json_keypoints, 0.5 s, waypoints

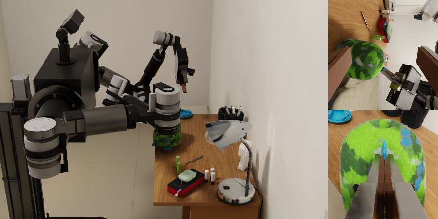R 357 104 140, 66 58 -48, 72 -68 16, 0. L 461 286 209, 12 -91 -40, 5 -39 92, 58. Camera 376 -1780 1083, 0 90 -43, 100 0 0
{"right": {"points": [278.5, 34.4, 198.5, 349.9, 110.8, 138.7, 364.5, 97.1, 142.0]}, "left": {"points": [446.3, 395.3, 256.3, 463.3, 270.9, 244.6, 459.0, 301.3, 173.2]}}

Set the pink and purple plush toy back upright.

{"right": {"points": [401.4, 110.8, 247.0, 445.7, 174.9, 155.2, 457.4, 159.0, 151.9]}, "left": {"points": [446.4, 395.4, 256.2, 463.3, 270.9, 244.4, 459.1, 301.3, 173.1]}}
